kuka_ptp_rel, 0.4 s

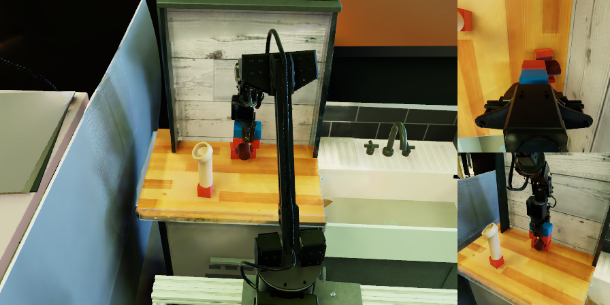R joints 11 30 2 1 50 -80, 386 73 88, 9 2 -100, 100 1 9, 30. Camera -416 59 723, 76 5 -65, 7 -100 0

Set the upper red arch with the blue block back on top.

PTP_REL {A1 0.19, A2 2.36, A3 -4.27, A4 0.03, A5 1.14, A6 -3.49}
GRIP(16.5)
